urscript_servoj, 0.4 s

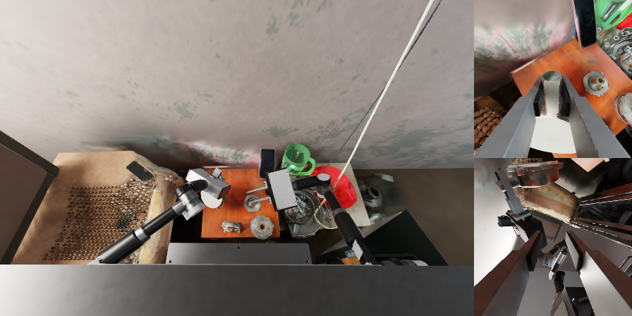R joints 113 -89 -91 -39 79 97 39, 434 -48 219, -21 97 -12, -90 -24 -36, 27. L joints -86 -90 142 -95 17 57 -24, 536 76 166, 52 -32 -79, -53 -85 0, 16. Torso joints 231. Base. Camera 146 0 978, 52 1 -85, 0 -100 -1
servoj([1.9788, -1.5600, -1.5923, -0.6761, 1.3863, 1.6907, 0.6881]) # right
rq_move(169) # right
servoj([-1.5079, -1.5681, 2.4784, -1.6528, 0.2954, 1.0016, -0.4145]) # left
rq_move(204) # left
set_torso([0.231])
set_base([0.000, 0.000, 0.0000])

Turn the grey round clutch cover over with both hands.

rq_move(168) # right
servoj([-1.5521, -1.6493, 2.4450, -1.5619, 0.2961, 1.1195, -0.4599]) # left
rq_move(252) # left
set_base([0.000, 0.000, -0.0007])
